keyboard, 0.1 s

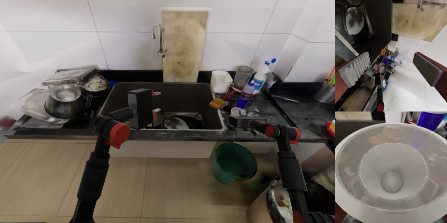R 394 600 579, 1 59 81, 100 0 -1, 61. L -44 417 501, 50 37 78, 0 -91 42, 70. Base. Head 0 44. Camera 671, 0 69 72, 100 0 0

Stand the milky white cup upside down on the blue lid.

R> a5 r24 w1 j1 x6 L> a1 w1 j1
